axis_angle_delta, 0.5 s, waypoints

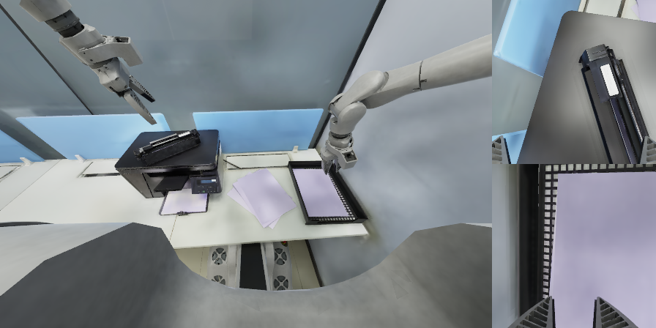R 317 -384 172, 9 -32 -94, -7 94 -33, 35. L 399 387 431, 31 -15 -94, -91 -34 -25, 119. Base. Head 0 47. Camera -114 25 678, 68 0 -73, 0 -100 0

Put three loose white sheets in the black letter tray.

right position: 1.4 22.6 -7.7; rotation: 0.26 0.15 0.95 19.0; gripper: 3.6
left position: 0.0 0.0 0.0; gripper: 11.9
base: 0.0 0.0 0.0
head: 0.0 -0.1
